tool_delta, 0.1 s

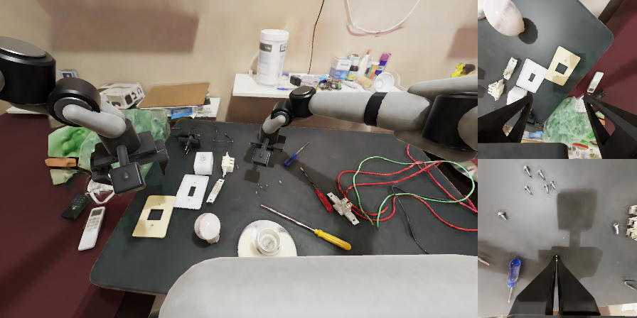R 92 470 460, -1 100 -1, -94 0 34, 2. L -215 331 270, -1 100 0, -90 -1 -43, 88. Base. Camera 487, 0 71 70, 100 0 0

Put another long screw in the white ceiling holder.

R506501474500501499498 L500500500500500500501 B500500500
